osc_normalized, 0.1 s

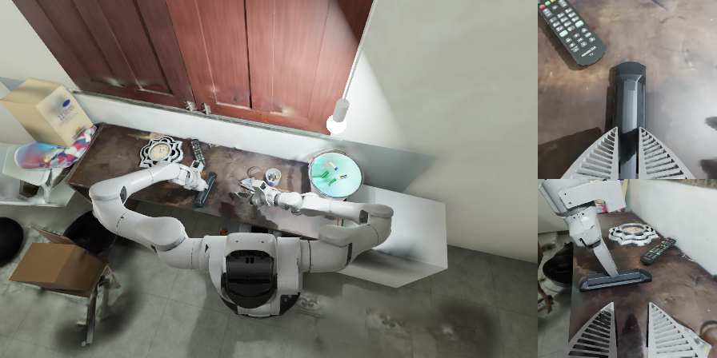R 437 98 139, 43 75 -50, 87 -49 0, 39. L 496 303 48, 31 -9 -95, -27 -96 0, 22. Camera -200 -41 1403, 49 0 -87, 2 -100 1

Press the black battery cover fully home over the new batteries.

[0.000, 0.000, 0.000, 0.000, 0.000, 0.000, 0.33, 0.001, 0.002, -0.003, 0.000, 0.000, 0.000, 0.62]
